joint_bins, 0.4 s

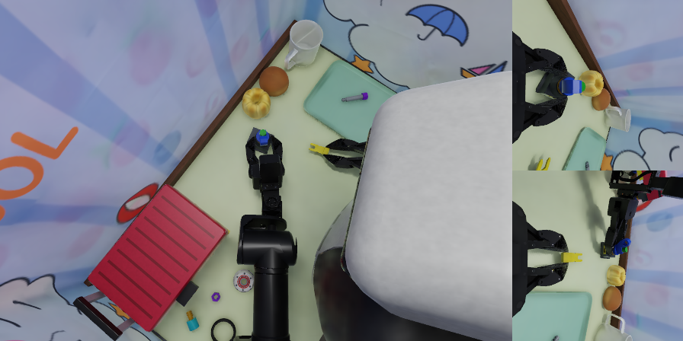R joints 70 -29 4 -121 -11 -12 -6, 160 -226 38, 79 22 -57, 27 -96 1, 21. L joints -2 20 -54 -105 12 23 6, 339 -146 43, 57 -69 -44, -77 -63 -1, 45. Camera 200 85 871, 12 -17 -98, -82 -58 0

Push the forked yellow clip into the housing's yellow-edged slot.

100 146 143 119 138 160 121 23 128 128 128 128 128 128 128 92
